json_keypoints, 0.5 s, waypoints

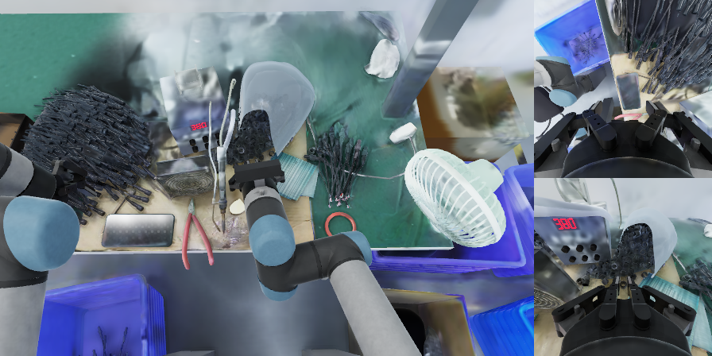R 505 -7 39, 81 14 -57, 17 -98 0, 13. L 343 315 156, -4 -17 -98, 98 -17 -1, 85. Camera 142 -37 748, 42 0 -91, -1 -100 0
{"right": {"points": [408.4, -24.4, 107.8, 502.3, 9.2, 39.0, 508.1, -23.5, 38.9]}, "left": {"points": [348.0, 335.7, 274.5, 394.9, 305.7, 156.0, 291.7, 323.9, 156.8]}}

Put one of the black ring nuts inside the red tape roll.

{"right": {"points": [297.2, -152.7, 124.5, 395.9, -158.6, 55.8, 392.6, -178.4, 55.7]}, "left": {"points": [348.0, 335.6, 274.3, 395.0, 305.5, 155.8, 291.6, 323.9, 156.7]}}
